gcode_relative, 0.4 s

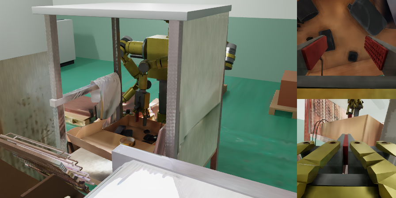R 278 -165 14, 65 73 21, 72 -68 14, 0. L 479 22 108, 4 -5 -100, -34 -94 3, 63. Camera 1910 835 863, -83 -44 -34, -47 88 0

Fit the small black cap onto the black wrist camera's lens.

T1 G91 G1 X27.7 Y47.7 Z84.6 A17.5 B-1.0 C0.2 S0.0
T2 G91 G1 X-64.8 Y-0.9 Z-13.0 A2.1 B6.6 C-0.8 S65.4
